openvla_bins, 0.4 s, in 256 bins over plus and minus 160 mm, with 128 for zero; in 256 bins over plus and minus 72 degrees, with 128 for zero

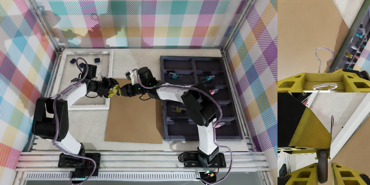R -93 -4 979, -87 14 47, 45 -12 88, 14. L -127 -20 990, 67 8 74, 53 -74 -40, 41. Camera 960, -1 -51 -86

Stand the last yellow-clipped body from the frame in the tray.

128 128 128 128 128 128 2 128 128 128 128 128 128 92
